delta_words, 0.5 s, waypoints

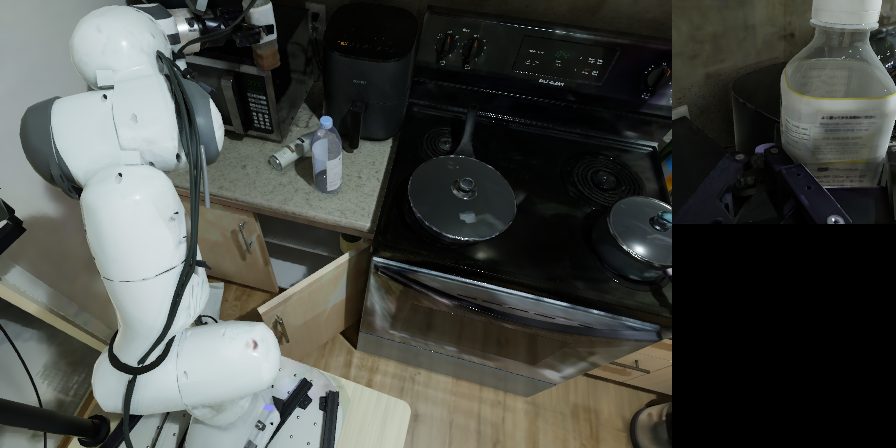R -170 505 914, 86 17 49, 49 0 -87, 56. Camera 892, 0 83 55, 100 0 0

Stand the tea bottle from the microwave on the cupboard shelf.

R left 9 up 26 near 24 tipaway 0 close 39
